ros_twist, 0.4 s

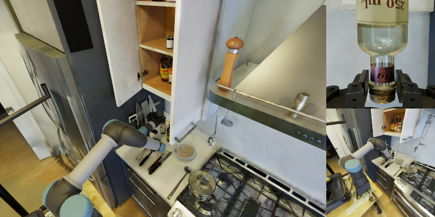R 867 309 224, 98 15 -12, -15 99 0, 30. Camera 26 -485 1154, 59 56 -58, 68 -73 0

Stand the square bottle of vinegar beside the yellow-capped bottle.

twist: {linear: {x: 0.000, y: 0.000, z: -0.074}, angular: {x: 0.00, y: 0.00, z: 0.00}}
gripper: {position: 0.000}
